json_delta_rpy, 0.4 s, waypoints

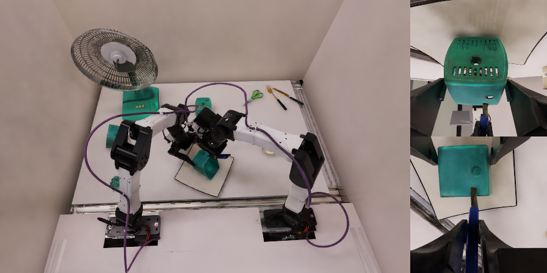R 230 -15 157, 21 25 -94, 79 -61 1, 13. L 265 51 83, -28 -37 -88, 80 -60 0, 77. Camera -210 42 964, 55 -3 -84, -5 -100 0

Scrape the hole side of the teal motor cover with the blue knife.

{"right": {"position": {"x": -38.1, "y": 23.7, "z": -0.5}, "rotation": {"roll": 0.1, "pitch": 0.7, "yaw": 6.7}, "grip": 0.00}, "left": {"grip": 0.66}}
